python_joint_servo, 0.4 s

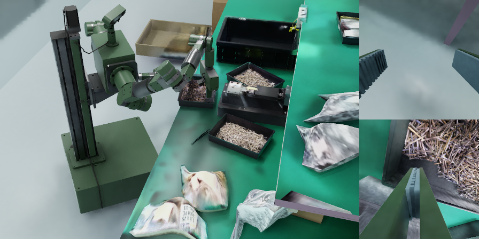R joints 60 46 -32 -108 -49 -91 59, 431 -421 57, 3 0 -100, 11 99 1, 1. L joints -84 -87 103 -97 12 43 -18, 642 388 -488, 75 -1 -67, -2 -100 0, 86. Torso joints 349. Base. Head -45 30. Camera -311 -1987 1296, 28 73 -63, 93 -35 0
right.servo_j([1.051, 0.799, -0.566, -1.883, -0.861, -1.592, 1.023])
right.gripper.move(0.001)
left.servo_j([-1.459, -1.524, 1.796, -1.687, 0.216, 0.750, -0.315])
left.gripper.move(0.086)
torso.move(0.349)
base.move(0.000, 0.000, 0.000)
head.move(-0.786, 0.523)

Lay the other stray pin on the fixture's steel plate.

right.servo_j([1.095, 0.841, -0.510, -1.689, -0.804, -1.765, 0.909])
right.gripper.move(0.000)
head.move(-0.784, 0.523)
